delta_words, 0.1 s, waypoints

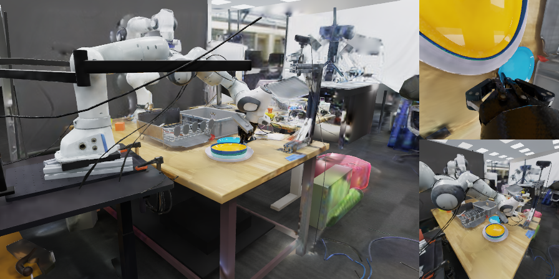R 177 456 1479, -27 90 34, -54 -44 72, 12. Camera 476, 0 28 96, 100 0 0

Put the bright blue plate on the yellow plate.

R right 4 down 6 away 6 tipaway 1 cw 1 close 1
